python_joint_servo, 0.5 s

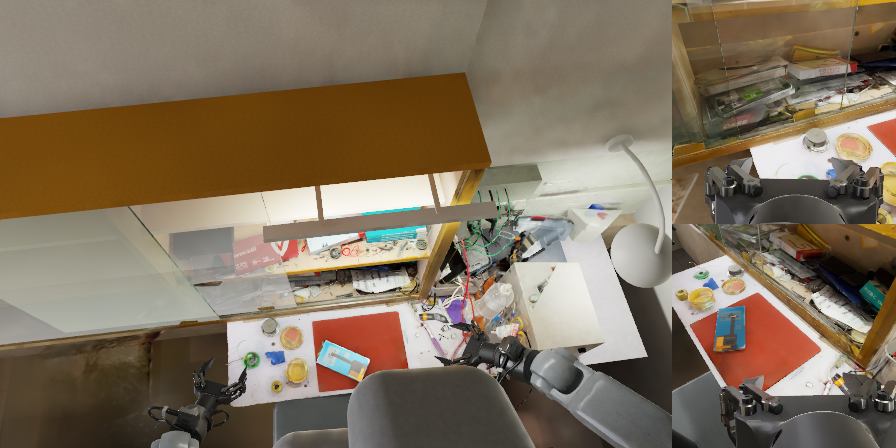R joints 46 -12 -123 120 41 -6 -19, 311 -226 152, 40 57 -71, 83 -55 2, 89. L joints 113 -62 -50 -115 -20 12 20, 300 321 116, 78 -25 -57, -30 -95 0, 89. Camera 33 42 1423, 44 -1 -90, -6 -100 -2
right.servo_j([0.808, -0.218, -2.154, 2.097, 0.718, -0.108, -0.324])
right.gripper.move(0.089)
left.servo_j([1.977, -1.084, -0.873, -2.014, -0.345, 0.201, 0.347])
left.gripper.move(0.089)

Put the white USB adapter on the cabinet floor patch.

right.servo_j([0.829, 0.302, -2.300, 1.906, 0.700, 0.024, -0.361])
